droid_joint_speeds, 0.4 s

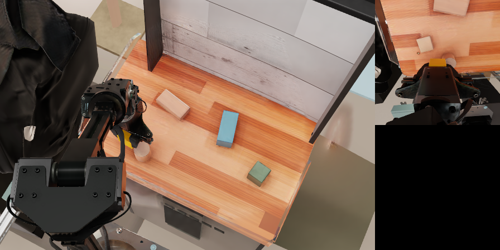R joints 25 5 42 3 45 27, 221 93 63, -2 0 -100, -10 -100 0, 29. Camera -17 -130 887, 33 16 -93, 42 -91 0

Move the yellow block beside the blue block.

[-0.76, 0.22, -0.20, 0.00, -0.04, -0.97, 0.70]
